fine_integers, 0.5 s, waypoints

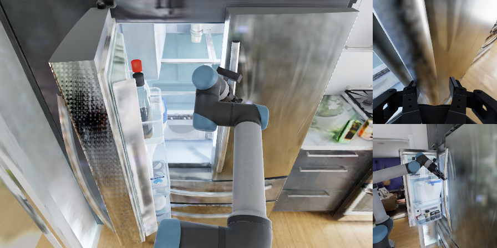R 533 -42 557, 55 -47 -69, -65 -76 0, 45. Camera -268 146 1106, 77 0 -64, 0 -100 0
53317,-4165,55708,25010,-9167,10688,4486

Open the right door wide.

52585,-4493,55613,25010,-9168,10669,4500
